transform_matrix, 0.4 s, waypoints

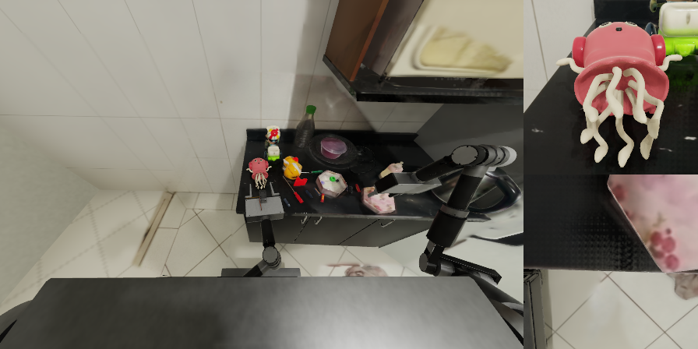R 467 -511 127, 19 1 -98, -1 -100 -1, 82. L 524 2 112, 99 11 -13, 11 -99 1, 82. Base. Head 0 52. Camera 146 1 665, 63 -1 -78, 0 -100 0
right matrix: 0.981 -0.006 0.194 0.467 -0.007 -1.000 0.008 -0.511 0.194 -0.009 -0.981 0.127; gripper: 0.082
left matrix: 0.125 0.110 0.986 0.524 0.019 -0.994 0.109 0.002 0.992 0.005 -0.127 0.112; gripper: 0.082
base: 0.000 0.000 0.000
head: 0.000 0.899

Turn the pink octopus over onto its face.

right matrix: 0.981 -0.007 0.194 0.467 -0.008 -1.000 0.008 -0.511 0.194 -0.010 -0.981 0.127
left matrix: 0.009 0.111 0.994 0.587 0.002 -0.994 0.111 -0.004 1.000 0.001 -0.009 0.053
